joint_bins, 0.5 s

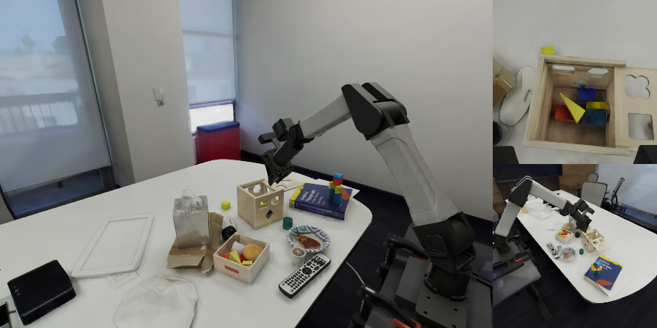R joints -20 131 98 -16 -5 -5, 527 -181 198, 65 -14 -75, -22 -98 -1, 31. Camera 42 539 602, 61 -71 -36, -76 -65 -2

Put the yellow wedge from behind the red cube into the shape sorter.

128 129 130 127 127 130 107
